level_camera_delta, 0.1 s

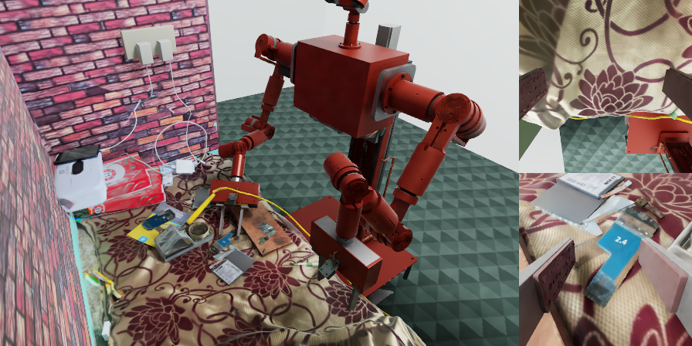R -97 772 786, -10 58 -81, -99 0 13, 51. L 181 672 493, 2 100 -1, -55 2 83, 94. Camera 793, 0 56 83, 100 0 0

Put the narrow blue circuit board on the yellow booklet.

R498501499500500500501 L500499498500500500500
